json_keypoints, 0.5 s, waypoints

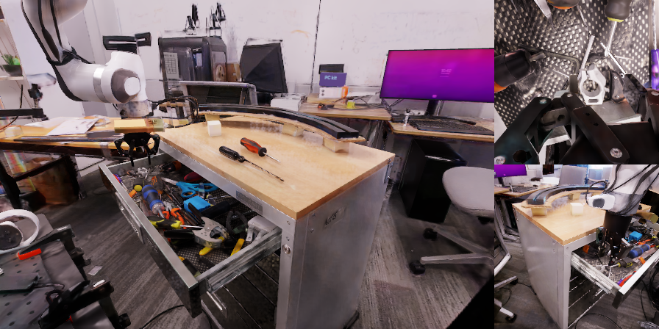R 475 304 -68, -1 8 -100, -94 33 4, 46. Camera 177 -492 263, 66 64 -40, 69 -72 0
{"arm": {"points": [477.0, 295.4, 51.8, 506.5, 293.6, -69.1, 444.4, 315.2, -66.6]}}

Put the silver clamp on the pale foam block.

{"arm": {"points": [492.1, 311.8, 42.9, 518.3, 309.1, -78.5, 456.9, 330.0, -74.9]}}
